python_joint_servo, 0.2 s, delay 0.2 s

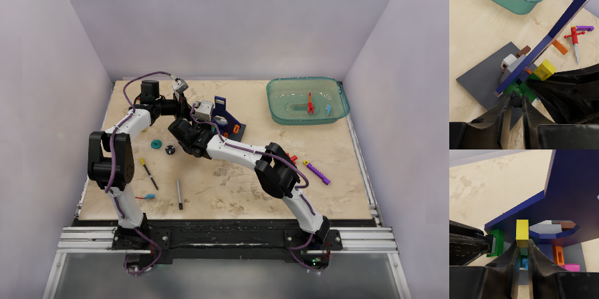R joints 58 132 109 -21 70 42, 417 70 147, 92 -30 -25, -31 -95 0, 10. L joints -5 109 78 -7 63 15, 436 117 162, 27 -92 -29, -87 -36 34, 13. Camera -155 12 954, 48 0 -87, 0 -100 0
right.servo_j([1.006, 2.296, 1.900, -0.363, 1.226, 0.734])
right.gripper.move(0.010)
left.servo_j([-0.096, 1.903, 1.354, -0.122, 1.096, 0.264])
left.gripper.move(0.013)

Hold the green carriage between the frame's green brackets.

right.servo_j([1.006, 2.296, 1.900, -0.364, 1.225, 0.736])
right.gripper.move(0.000)
left.servo_j([-0.114, 1.926, 1.339, -0.097, 1.084, 0.266])
left.gripper.move(0.000)
